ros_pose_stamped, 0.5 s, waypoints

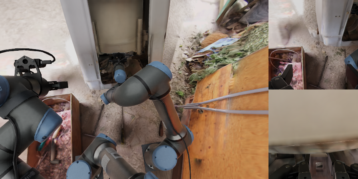R 758 -47 339, 90 -2 -44, -5 -100 -6, 31. L 374 258 672, 47 -4 -88, -4 -100 2, 88. Camera 74 -4 1242, 38 -13 -92, -16 -98 8
right_pose: {position: {x: 0.7579, y: -0.0466, z: 0.3392}, orientation: {x: -0.849, y: 0.037, z: -0.527, w: 0.012}}
right_gripper: {position: 0.0310}
left_pose: {position: {x: 0.3745, y: 0.2577, z: 0.6718}, orientation: {x: 0.970, y: -0.018, z: 0.244, w: 0.014}}
left_gripper: {position: 0.0876}

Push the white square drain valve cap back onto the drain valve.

right_pose: {position: {x: 0.7631, y: -0.0468, z: 0.3356}, orientation: {x: -0.849, y: 0.036, z: -0.527, w: 0.012}}
right_gripper: {position: 0.0120}
